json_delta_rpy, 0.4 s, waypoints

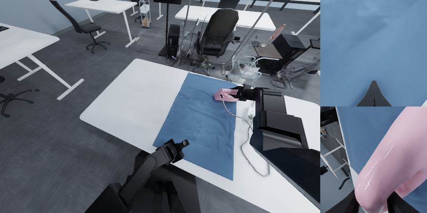R 638 -472 86, 69 32 -65, -71 14 -69, 34. L 281 -84 16, 30 -61 -73, -89 -45 0, 0. Base. Camera 217 26 590, 51 1 -86, 1 -100 -1

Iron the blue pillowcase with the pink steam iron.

{"right": {"position": {"x": 4.0, "y": 6.0, "z": -8.0}, "rotation": {"roll": 1.4, "pitch": -0.2, "yaw": 0.2}, "grip": 0.00}, "left": {"position": {"x": 2.0, "y": -4.0, "z": -6.0}, "rotation": {"roll": 0.1, "pitch": -0.2, "yaw": 0.0}}, "base": {"forward": -0.1, "left": 0.0, "turn_left": 0.0}}
